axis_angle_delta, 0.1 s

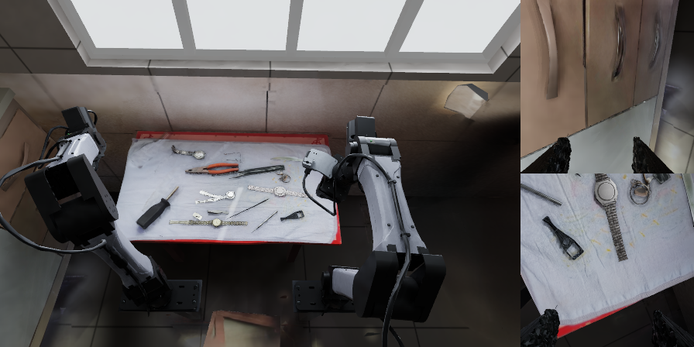R 255 -206 174, 23 23 -95, 90 -43 11, 59. L 338 531 130, 9 74 -66, 1 -67 -75, 41. Camera -117 -25 856, 51 -1 -86, 0 -100 1

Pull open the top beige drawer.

right position: -0.1 2.4 -3.7; rotation: -0.07 -0.02 1.00 20.5; gripper: 5.2
left position: 1.8 7.4 -1.0; rotation: 0.97 0.13 0.19 17.0; gripper: 3.5
